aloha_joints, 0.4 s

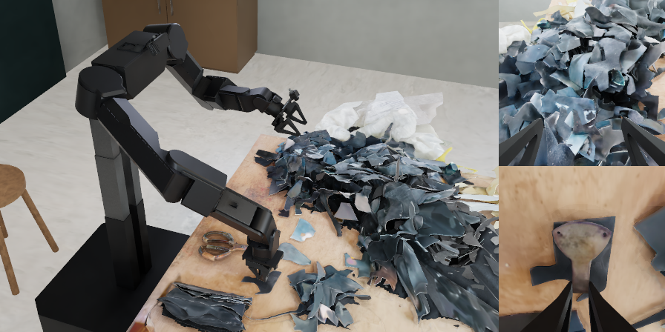R joints -73 29 108 -41 -41 57 26, 526 -303 31, 0 2 -100, 100 -8 0, 16. L joints 11 -36 -20 113 29 29 -52, 470 281 191, 85 -1 -53, -1 -100 -1, 81. Camera 898 -1474 1257, -27 78 -56, 94 33 0
[0.193, -0.631, -0.357, 1.973, 0.513, 0.507, -0.905, 0.81, -1.267, 0.499, 1.891, -0.715, -0.715, 0.996, 0.447, 0.16]

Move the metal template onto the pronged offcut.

[0.193, -0.631, -0.357, 1.973, 0.513, 0.507, -0.905, 0.82, -1.243, 0.473, 1.900, -0.669, -0.694, 0.984, 0.425, 0.12]
